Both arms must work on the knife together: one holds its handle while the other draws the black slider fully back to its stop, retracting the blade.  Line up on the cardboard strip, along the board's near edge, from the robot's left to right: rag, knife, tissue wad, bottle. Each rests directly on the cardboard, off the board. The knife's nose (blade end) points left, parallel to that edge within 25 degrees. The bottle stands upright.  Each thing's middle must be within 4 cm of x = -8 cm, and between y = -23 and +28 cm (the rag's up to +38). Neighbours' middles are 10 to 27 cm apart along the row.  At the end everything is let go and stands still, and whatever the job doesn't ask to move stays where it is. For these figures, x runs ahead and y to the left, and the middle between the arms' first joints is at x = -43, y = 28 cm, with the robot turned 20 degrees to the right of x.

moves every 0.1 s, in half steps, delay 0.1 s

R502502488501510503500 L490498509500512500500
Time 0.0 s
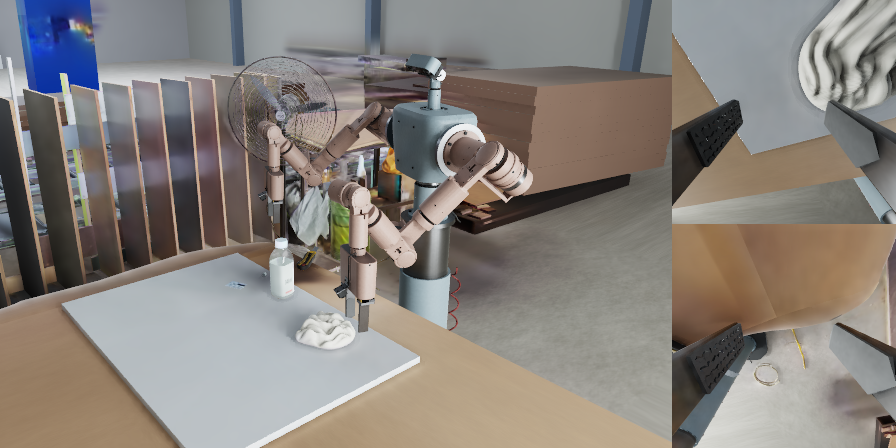C520 R442690788496600501469498595082e480657820 L514691586499600496467504594081e547658625

R500500477502522505500 L478496513500524500500
R507504458504536506500 L463494527501540498500
R510506444505548508500e504502448 L453494536501554498500
R514506437507552511500e506500443 L449492541503558499500
R514506437509552512500 L446492544503560499500
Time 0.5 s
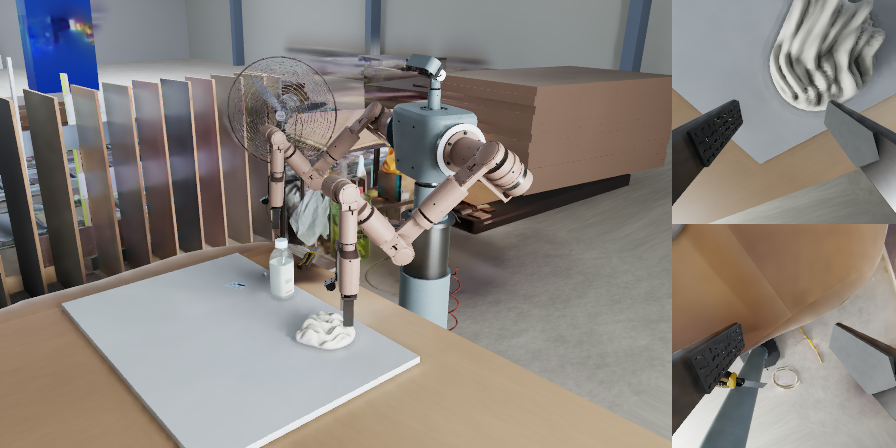C520 R445693778493600507501493600082e482659811 L507690594499600498500502600081e545656626

R517506436507554511500 L447492540503556499500
R519506435505554510500 L452492538501552498500e489484473
R522506438507554509500 L465494526501538498500e494488468
R524508439507554509500e523492425 L478498513501528498500
R524508439507554511500e526490427 L489498502500514500500
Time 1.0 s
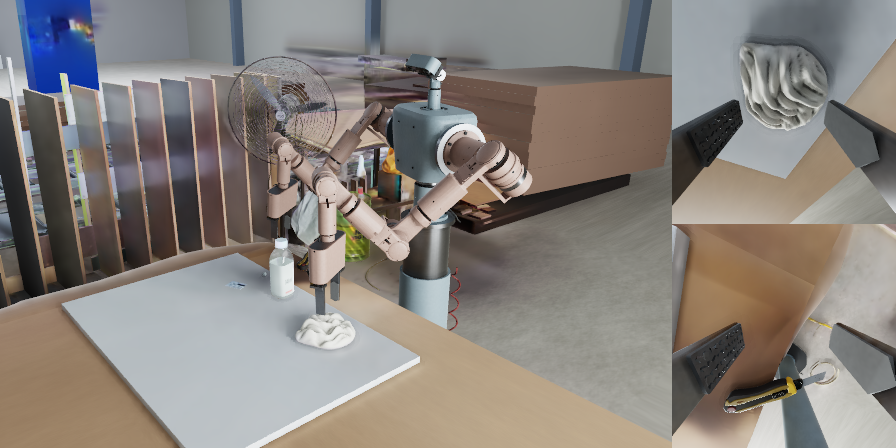C520 R451696763491598519553488584082e489660790 L495688605500600501543499590081e542653623

R526506441507554511500 L494500498
R530506441507556509500 L497500497e507502475
R531508443507556509500 L499500496e507504469
R533508444507554511500 L500502494
R535506445505554510500 L500502494
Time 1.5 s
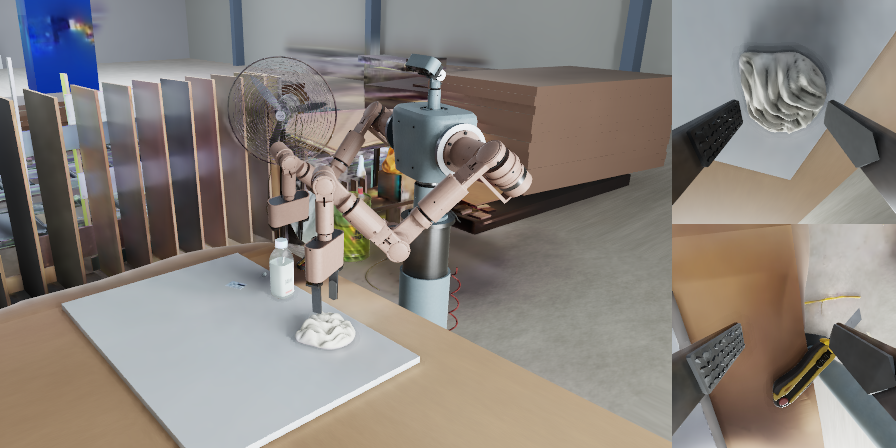C520 R460699748495595530589490544082e498657771 L494688605500600501547499588081e542652620

R536506447505554508500
R538506448507554509500e521466448
R535506455507550509500e512468462 Le506502470
R529504460505544508500 Le508502467
R521504471504532506500 L501500496
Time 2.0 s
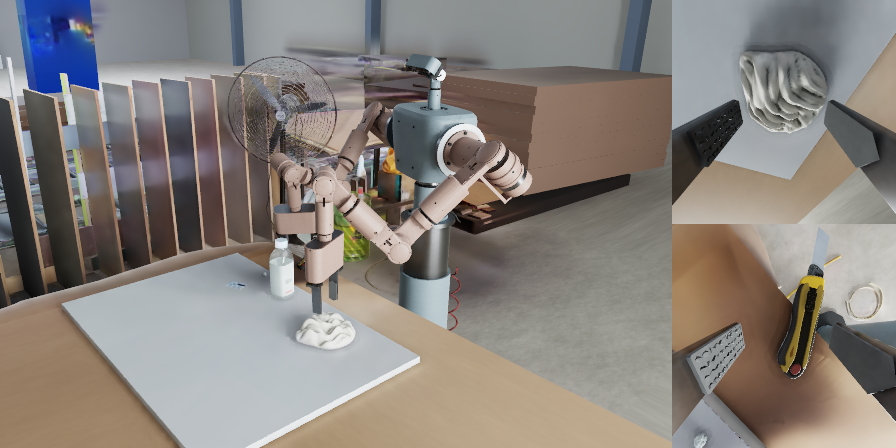C520 R471702736505593536600497494082e505651757 L494688605500600501547499588081e543652617

R511500481501520503500
R502498490501510503500e486490503
R496496499e482496508
R491496501
R493498502
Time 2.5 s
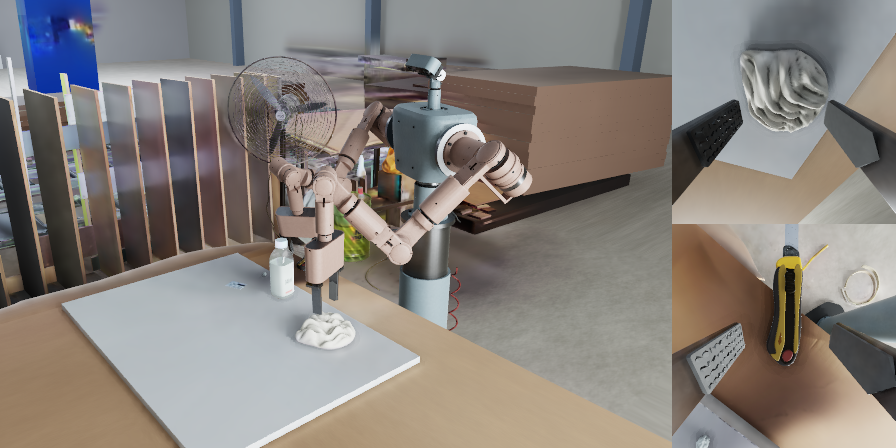C520 R474703732508593537598499481082e506648754 L494688605500600501547499588081e543652616

R493496502
R493496502
R496498501
hold
hold
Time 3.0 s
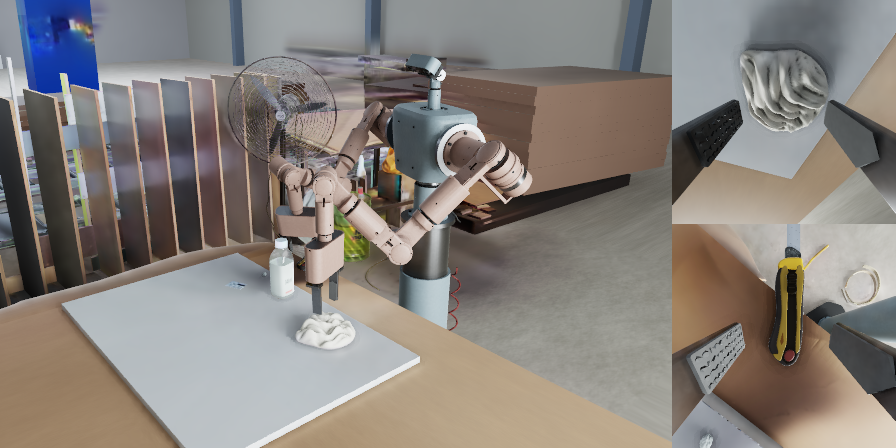C520 R473702732508593537598499481082e506648754 L494688605500600501547499588081e544652615

hold
R498518495500500500487 L499520502500498500500
R497536490500502500487 L499540502500496500500
R501534492500502500492 L501550503500496500500
R501526496500500500495e484504515 L501550503500496500500
R501522498e478504520 L502540501e521518482
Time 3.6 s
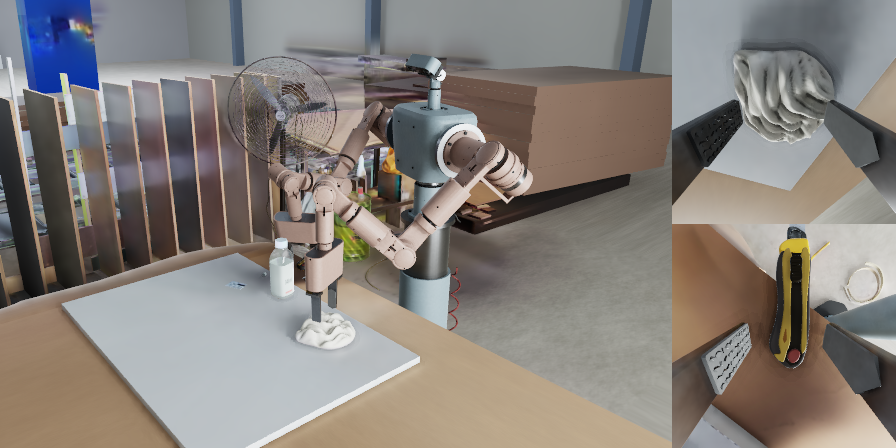C520 R472707731507593537598500480069e506648754 L493694605499600501545500589081e546656616

R497520503 L502530501e517512476
R499520502 L503526497
R500520500 L503526499
R500512500501500498460e485500512 L503518499501500498492
R500504500500500500460e480496514 L502508501501500498492
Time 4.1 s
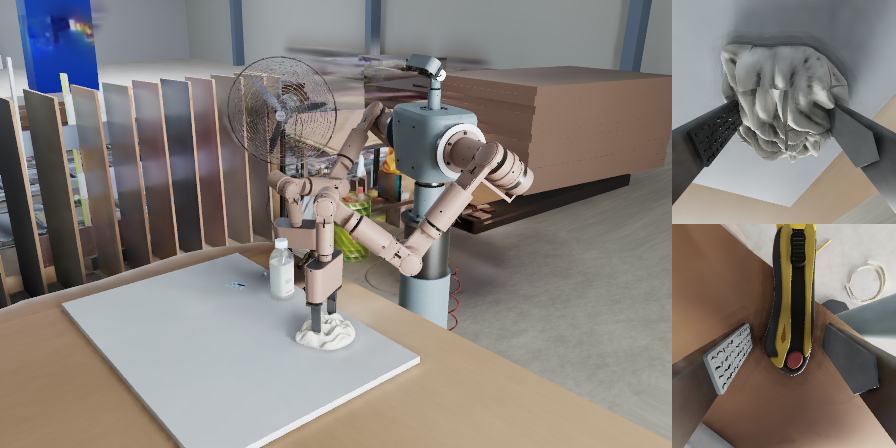C520 R473713730507593537598500480067e504649757 L493702605498600501544500590081e550659613

R497500503500500500483 L502504501500500500486
R497500501500500500483 L502504501500500500488e507500481
R500500500500500500483 L502504501500500500484e506498479
L503504497499500497487
L503502499499500497483
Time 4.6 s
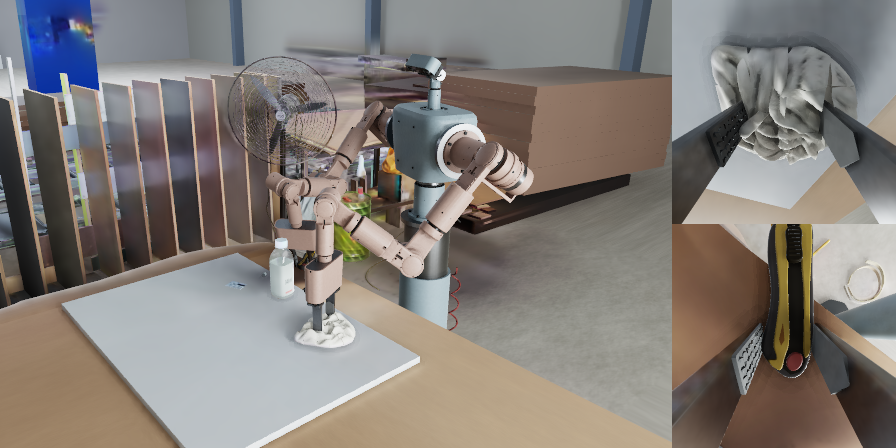C520 R473714731508592537598500480043e502649758 L493703606498600501544500590063e551659611

Re486496510 L503502499500500500485
Re486496510 L506502496499500497481e504500489
R497498501 L507502492499500497485e504498484
R500500500 L504500495500500500472
L510502489499500497476e505500485
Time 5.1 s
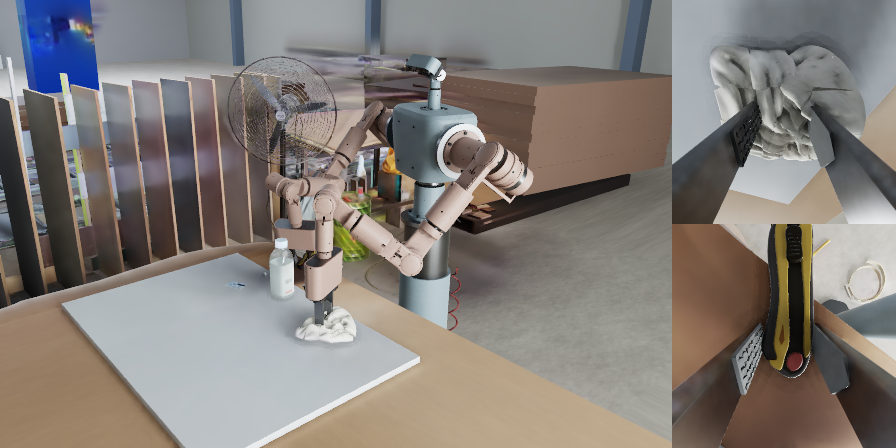C520 R473714731508592537598500479043e500649759 L492700606498600501544500590038e550658610

L506498496499500497485
L503498497499500497486
R500478500 L503480499500500500486
R500458500 L503464499500500500486
R498452499 L500448500
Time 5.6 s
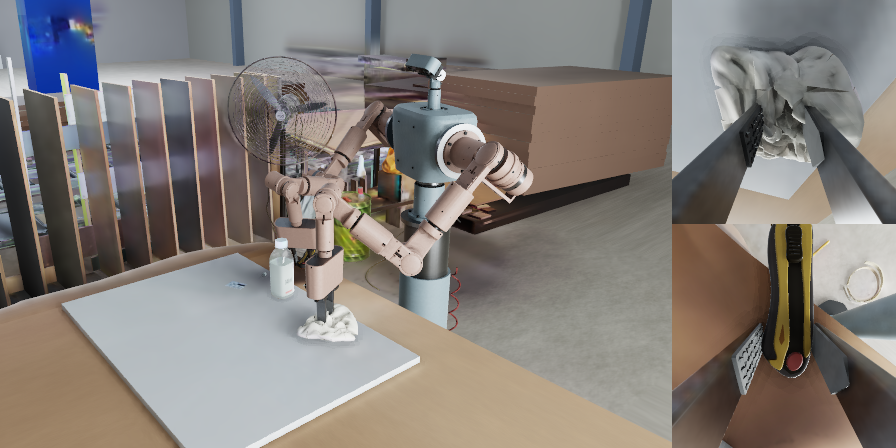C520 R473711731508592537598499480043e499648759 L494699605500600500544500590033e549657609

R498454499e480482503 L498434499
R498474499e483488505 L498444499e481466482
R497492501 L497456501e486472480
L500476500
L499492497
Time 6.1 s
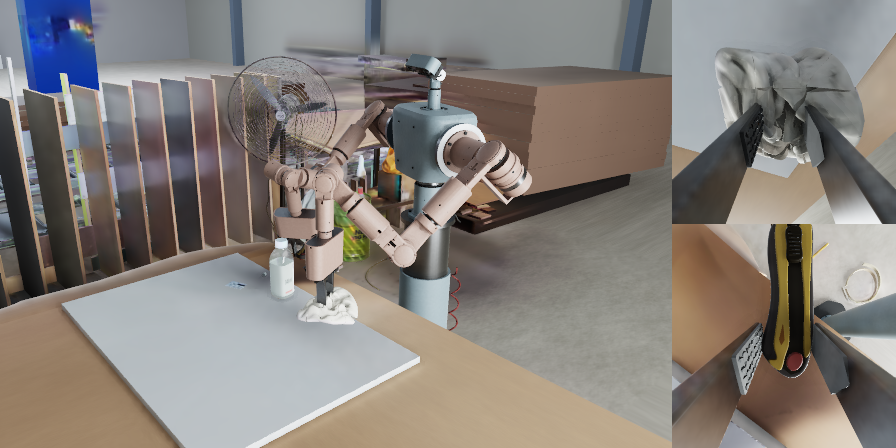C520 R473703730508593537598500480043e497645759 L494686606500600501544500590033e545650607

hold
hold
hold
hold
hold
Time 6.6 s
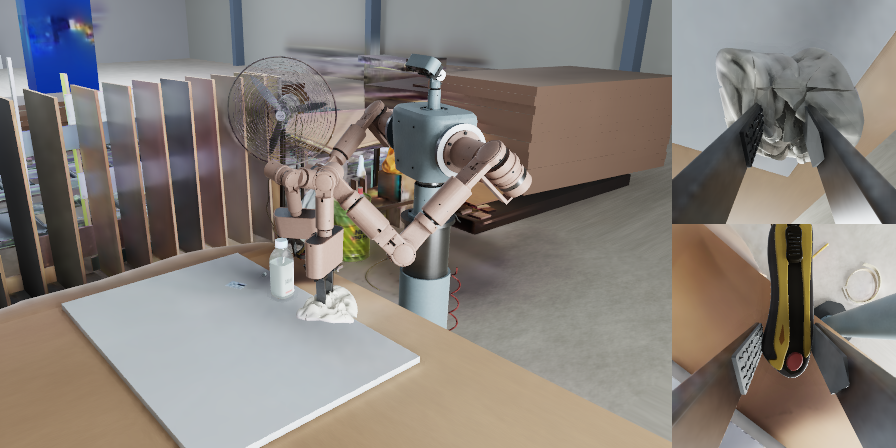C520 R473704730508593537598500480043e497645759 L493685606499600501544500590033e544650606

hold
hold
hold
hold
hold
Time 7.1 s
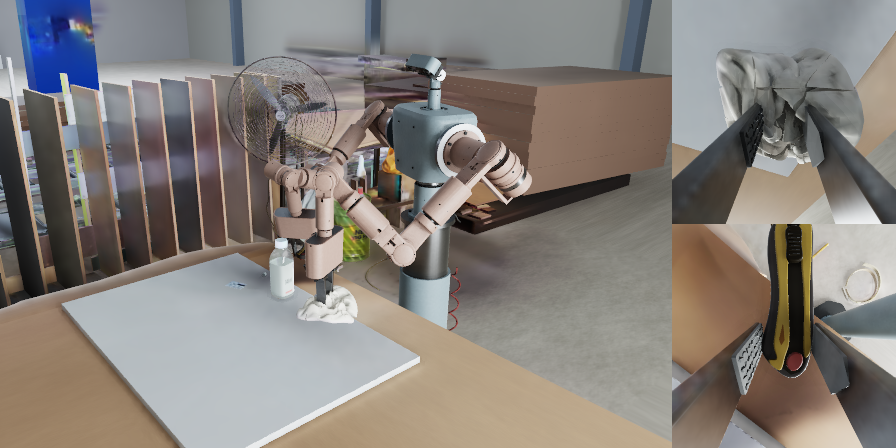C520 R473704730508593537598500480043e497645759 L493685606499600501544500590033e544650606

hold
hold
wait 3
R498500499500490500490 L500500513
R499500497500482500490 L498500523500504500490
R499500497500466500490 L498500535500506500490
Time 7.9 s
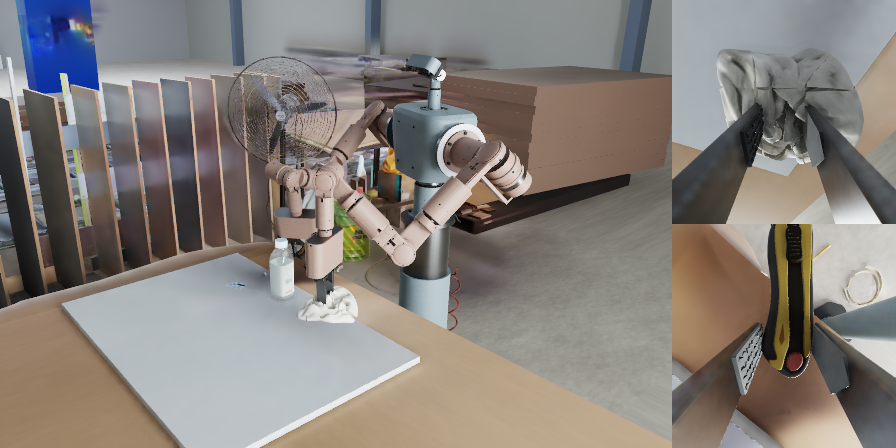C520 R472704730507593537598500482043e497645759 L494685606500600500543500590033e544650606

R497500497500452500490 L498502548500508500490
R497502497499446502490 L497500563500510500490e495500515
R497502497499442502490e485512529 L498500571500512500490e493498514
R497502497500440500490e480508531 L503500573500516500490
R492500497502440501490 L505500574500514500490
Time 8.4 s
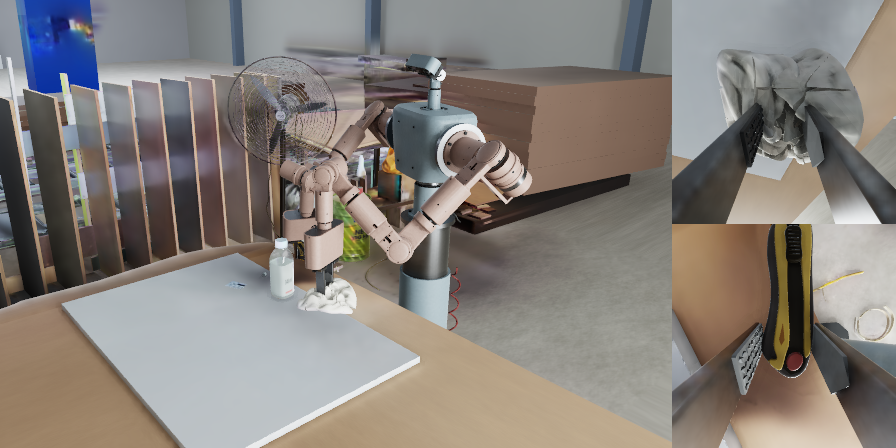C520 R473704729491593536597499526043e496648764 L493685619500600499550500586033e543650611

R492500497499440502490 L508500577500512500490
R495500496499440502490 L511500576502512501490e494498517
R496500499500440500490 L515500576502512501490e495498509
R496500499500440500490 L522502569501512498490
R494502498499442502490 L528500570500512500490
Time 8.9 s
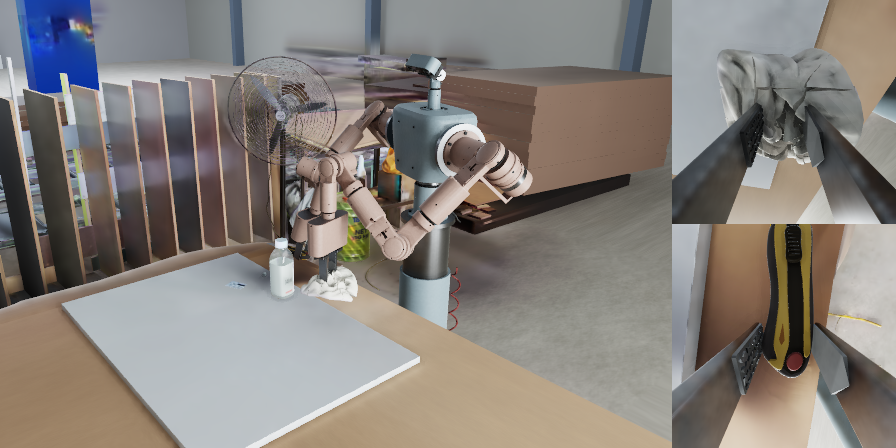C520 R471704728472593523561499579043e491651774 L496685640499600500560500580033e541651619

R495502496499442502490 L532500571500512500490
R497500497500440500490 L535500568500510500490e499502515
R497500497500440500490 L540500566500510500490e498500506
R494500498499442502490 L541504557500514500490
R496500499499440502490 L538506554500512500490
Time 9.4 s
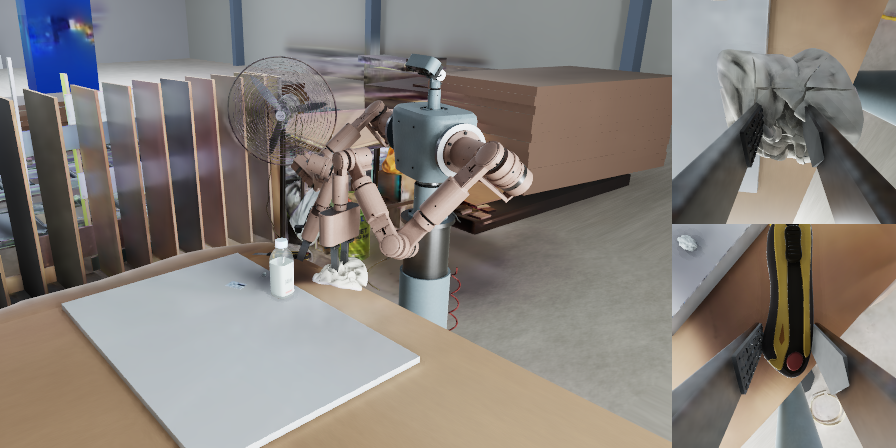C520 R471704726464593503508500600043e484651786 L505685658499600500567500574032e541653626

R496500499500440500490 L529516544500508500490e502504501
R496500501500442500490 L520526533500506500490e501500479
R494500500500442500490 L512534515
R493500495500442500490e465464566 L507538509
R492500497500442500490e465460566 L505538504
